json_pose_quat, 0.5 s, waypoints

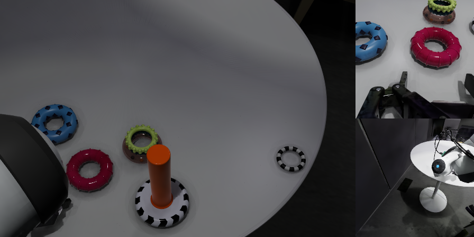R 563 43 17, 27 -79 -55, -94 -33 2, 88. Camera 11 -14 950, 55 -19 -81, -33 -94 0
{"arm": {"position": [0.563, 0.043, 0.017], "rotation": [0.279, 0.723, -0.504, 0.380], "gripper": 0.088}}

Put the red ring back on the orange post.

{"arm": {"position": [0.572, -0.001, 0.006], "rotation": [0.263, 0.734, -0.498, 0.380]}}
